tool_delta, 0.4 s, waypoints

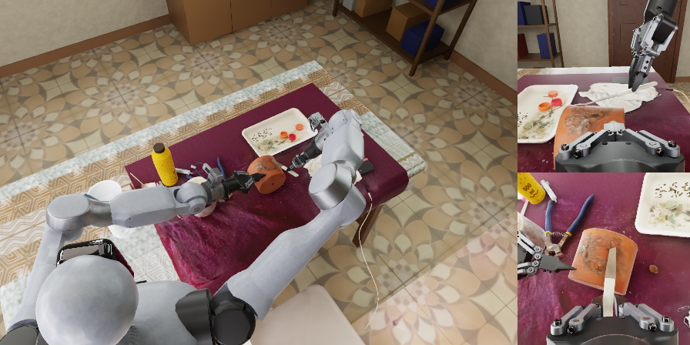R 106 1082 804, -50 86 10, 65 30 70, 15. L 15 1103 792, 79 32 52, 55 0 -83, 0. Camera 1218, 0 81 59, 100 0 0

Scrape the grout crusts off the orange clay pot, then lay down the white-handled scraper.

R517501505499499498485 L494500500500499500500
